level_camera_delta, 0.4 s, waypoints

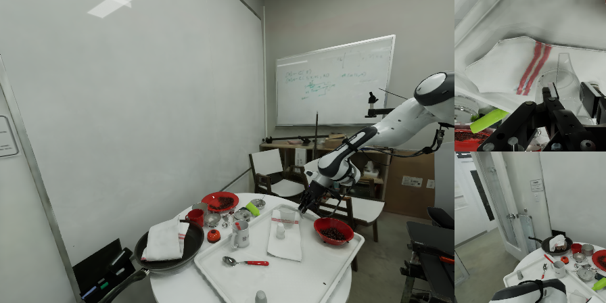R 347 545 835, -54 84 -1, -2 -3 -100, 28. Camera 647, -2 25 97, 100 6 0

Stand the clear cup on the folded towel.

R499516509503501500472
